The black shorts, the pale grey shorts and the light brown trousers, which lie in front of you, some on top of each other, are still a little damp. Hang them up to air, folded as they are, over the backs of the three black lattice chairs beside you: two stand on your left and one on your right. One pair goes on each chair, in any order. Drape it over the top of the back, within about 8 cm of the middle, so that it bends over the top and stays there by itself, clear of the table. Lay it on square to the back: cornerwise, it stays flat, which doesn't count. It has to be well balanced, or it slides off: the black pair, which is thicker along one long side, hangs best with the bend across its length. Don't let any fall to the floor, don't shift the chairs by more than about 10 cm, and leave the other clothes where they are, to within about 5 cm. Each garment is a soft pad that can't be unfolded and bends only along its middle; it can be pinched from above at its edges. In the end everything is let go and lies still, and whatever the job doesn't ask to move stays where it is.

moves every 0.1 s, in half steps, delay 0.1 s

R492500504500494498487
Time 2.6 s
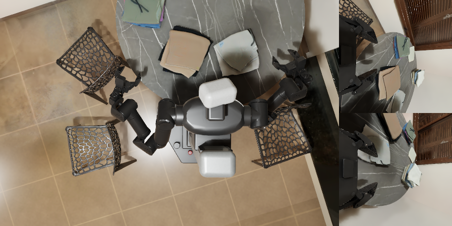C592 R649952334466558574591502540093e616944234 L431952310532558575592500461092e464933200

R483502509498488496487
R459504521495474490461e551484487
R444504532495464486467e573476489
R428512534491452481462
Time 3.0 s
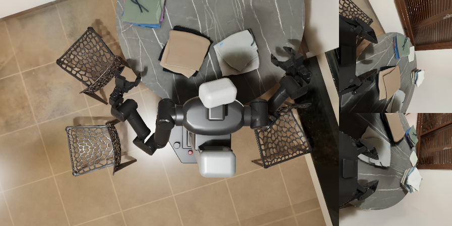C592 R642952339459561567584497554060e623942235 L431952310532558575592500461092e464933200

R418516541491446481478
R413516547491444481488
R413520547491444481500e588450557
R415526547493444478500e586440565
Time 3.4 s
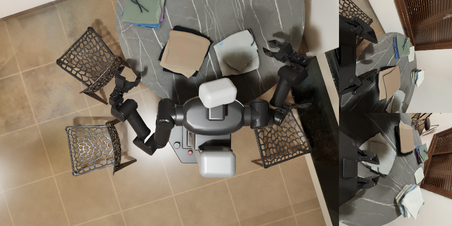C592 R625955348446571544556492582039e636935243 L431952310532558575592500461092e464933200

R420536543491444477500
R416542543491444479500
R417542547491446481500
R417548547491446479500e499452618
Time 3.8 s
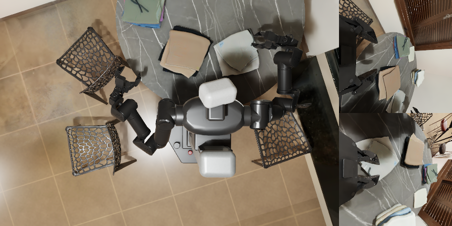C592 R608964356445582518519491598039e644926261 L431952310532558575592500461092e464933200

R419550549493446478500e482450623
R427556547493448478500
R426560543493452482500
R434562530493466486500
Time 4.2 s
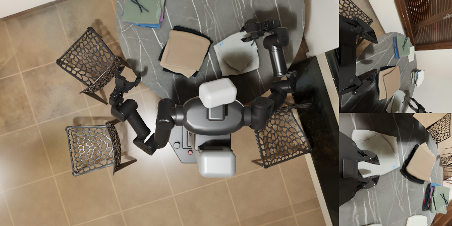C592 R592976364455589494480496598039e637919281 L431952310532558575592500461092e464933200

R445564521495476488500
R460560508498486494500e464486538
R470552502498494498500e477490521
R488538497
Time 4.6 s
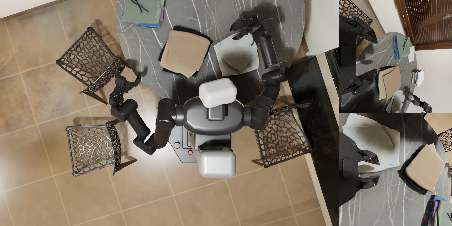C592 R583988367460591488469499595039e628917291 L431952310532558575592500461092e464933200

R488524497
R494510500
R500504498
hold
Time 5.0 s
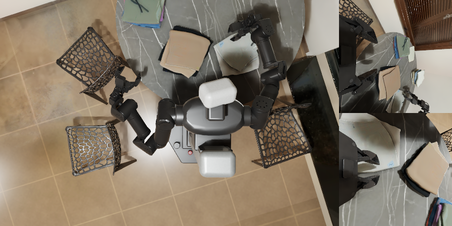C592 R582991366461591487469500595039e626917292 L431952310532558575592500461092e464933200

hold
hold
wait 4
R500504502
R498508502
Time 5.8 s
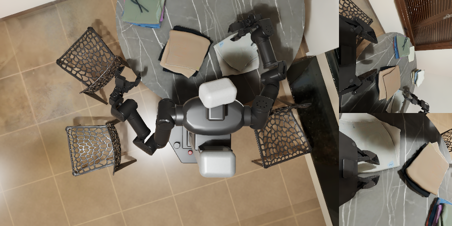C592 R582991366461591487469500595039e626917292 L431952310532558575592500461092e464933200

R496508502500498498500
R492506502
R494504504
R494506504
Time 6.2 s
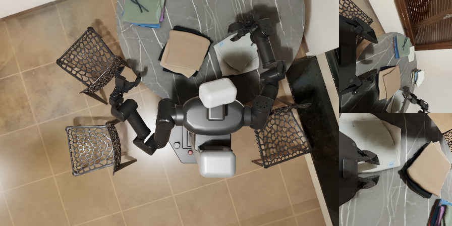C592 R582993366462591487468501595039e625917293 L431952310532558575592500461092e464933200

R494506504
R494506502e502494504
R496506502e504492506
R500506504
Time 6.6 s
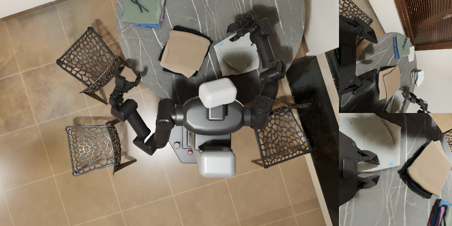C592 R581995367462591487468500595039e625916293 L431952310532558575592500461092e464933200

R498506502
R494504502
R492506500
R492506500
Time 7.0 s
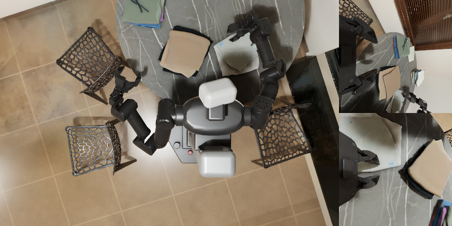C592 R581996367462591487468501595039e624916294 L431952310532558575592500461092e464933200

R494504500
R494506500
R494508500
R492508498
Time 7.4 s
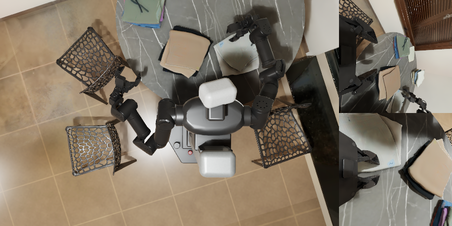C592 R580997367462591487468500595039e624916294 L431952310532558575592500461092e464933200

R500500500
R500500500
hold
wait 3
R498500500500500500461
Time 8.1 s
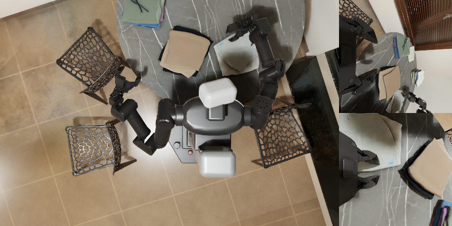C592 R580997367462591487468500595039e623916294 L431952310532558575592500461092e464933200

R498502500500500500461
R498502500500500500470
R498502502502502500489
R498502502502502500490
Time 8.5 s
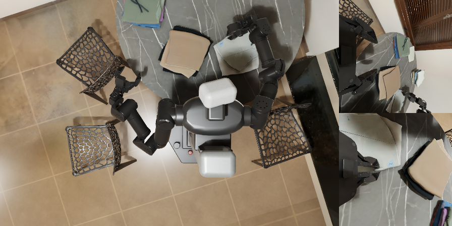C592 R580997367462591486468501595011e623916294 L431952310532558575592500461092e464933200

R498502502502500502490
hold
hold
hold
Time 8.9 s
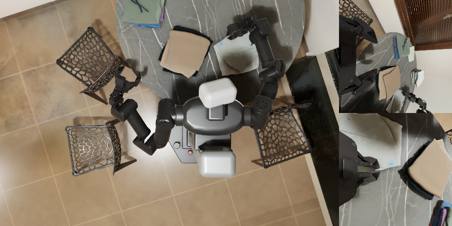C592 R580997367462591487467500595011e624916294 L431952310532558575592500461092e464933200

hold
R500500500
hold
hold
hold
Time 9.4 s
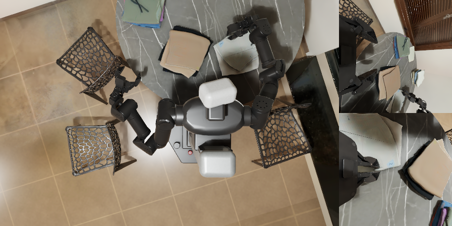C592 R580997367462591487468500595011e624916294 L431952310532558575592500461092e464933200

hold
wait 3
R500492498
R500486496498500500490
R502470492
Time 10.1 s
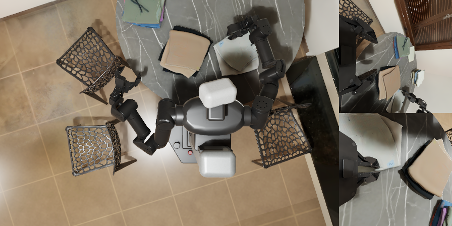C592 R580996366461591487468500595011e625917293 L431952310532558575592500461092e464933200

R503458486
R507442480498498498490
R508436471
R510418465498498500490
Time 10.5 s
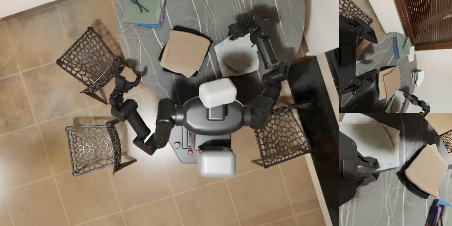C592 R581986363462592486468502595011e631916290 L431952310532558575592500461092e464933200

R512410459496500500490
R515400451e563464478
R515394447498498498490e567452480
R519388449498498496490
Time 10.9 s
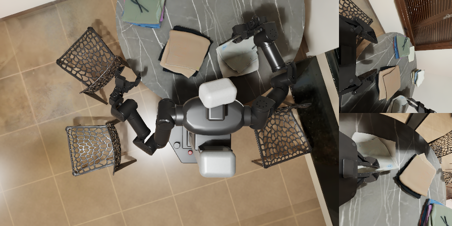C592 R585967353463591482470506595010e642912285 L431952310532558575592500461092e464933200

R515386449
R517384453500500500491
R517382455498502498491e546438491
R518386461498506498491e546428493
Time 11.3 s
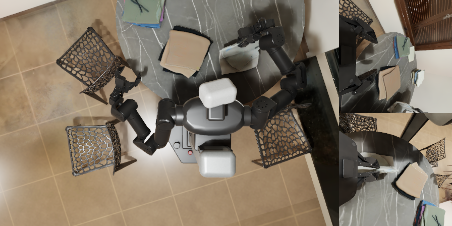C592 R588946342463590479471510595009e652902281 L431952310532558575592500461092e464933200

R524390464500510498491
R532404464498516498491
R538412466498522498491
R550424465498530498491
